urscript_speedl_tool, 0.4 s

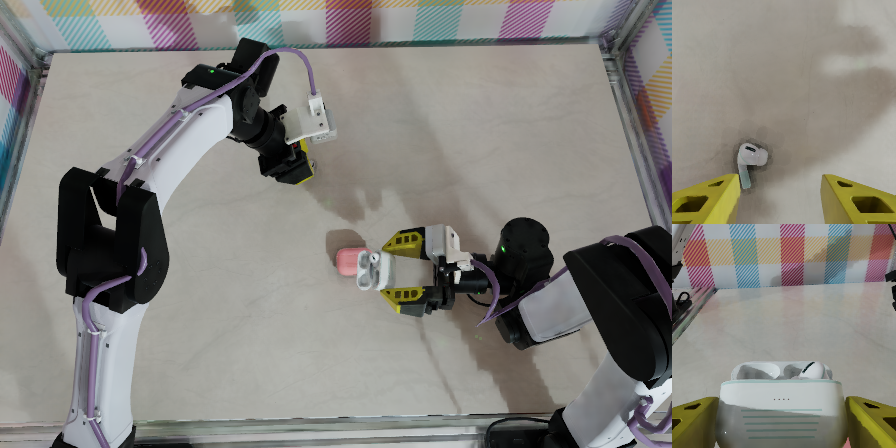R 71 707 256, -100 7 6, 7 3 100, 60. L -58 747 465, 51 86 8, 22 -3 -98, 39. Camera 812, -1 91 42, 100 1 0

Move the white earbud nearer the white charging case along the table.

speedl(in_tool([0.002, 0.000, 0.002, 0.00, 0.00, -0.02]), a=5) # right
rq_move(203) # right
speedl(in_tool([-0.002, -0.001, 0.001, 0.01, 0.00, 0.00]), a=5) # left
rq_move(146) # left
